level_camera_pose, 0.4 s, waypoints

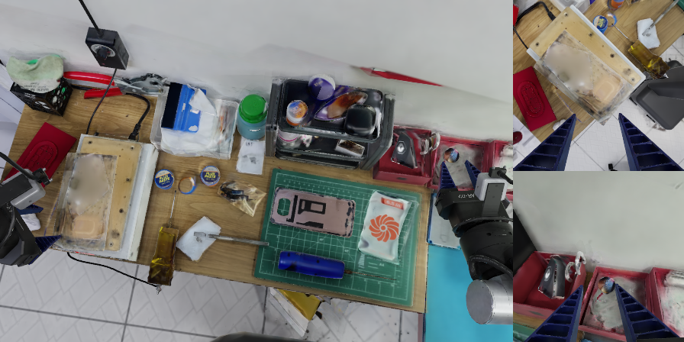R 383 884 261, -6 37 93, 100 0 7, 44. L -347 788 133, 34 91 25, 61 0 -79, 57. Camera 961, 0 96 27, 100 0 0
R596721315494537593600500507044 L413697283534591525561500421057

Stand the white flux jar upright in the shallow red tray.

R587711306490543590599500512050 L413697283534591525561500420058
